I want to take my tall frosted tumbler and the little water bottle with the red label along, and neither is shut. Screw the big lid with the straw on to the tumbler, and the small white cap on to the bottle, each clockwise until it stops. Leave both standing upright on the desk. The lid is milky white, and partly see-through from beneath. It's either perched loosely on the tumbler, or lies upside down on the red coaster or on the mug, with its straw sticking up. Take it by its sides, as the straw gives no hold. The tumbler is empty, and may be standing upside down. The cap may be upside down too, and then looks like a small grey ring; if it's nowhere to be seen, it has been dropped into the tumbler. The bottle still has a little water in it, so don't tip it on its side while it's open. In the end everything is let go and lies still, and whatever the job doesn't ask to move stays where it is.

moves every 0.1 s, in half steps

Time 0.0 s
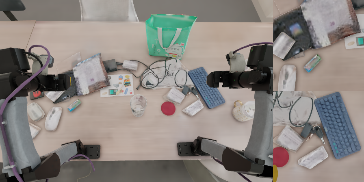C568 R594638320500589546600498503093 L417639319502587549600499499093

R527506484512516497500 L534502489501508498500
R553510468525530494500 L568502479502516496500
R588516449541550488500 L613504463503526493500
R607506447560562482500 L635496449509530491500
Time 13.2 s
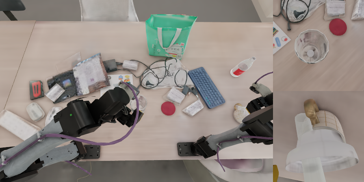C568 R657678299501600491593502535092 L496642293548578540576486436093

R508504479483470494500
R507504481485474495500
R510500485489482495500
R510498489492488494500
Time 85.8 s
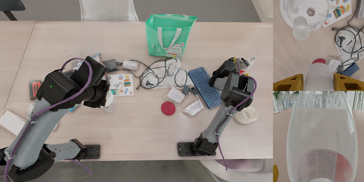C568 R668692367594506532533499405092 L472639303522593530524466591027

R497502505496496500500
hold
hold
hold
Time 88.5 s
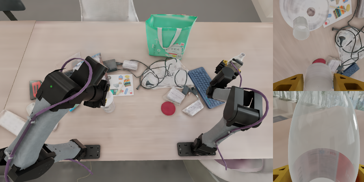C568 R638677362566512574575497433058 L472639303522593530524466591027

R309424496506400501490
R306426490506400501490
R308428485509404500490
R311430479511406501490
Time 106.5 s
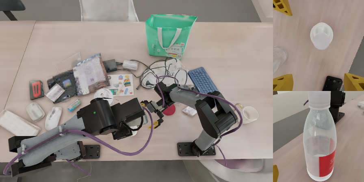C568 R510684286419517444443500582092 L490652275518598507529502404049

hold
hold
hold
hold
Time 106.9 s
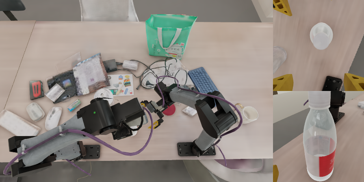C568 R510684286419517444443500582092 L490652275518598507529502404049

hold
hold
hold
hold
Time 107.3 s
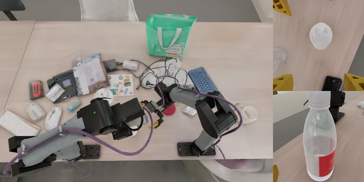C568 R510684286419517444443500582092 L490652275518598507529501404049

hold
hold
hold
hold
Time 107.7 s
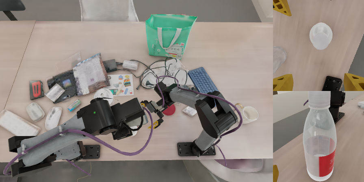C568 R510684286419517444443500582092 L490652275518598507528501404049

done
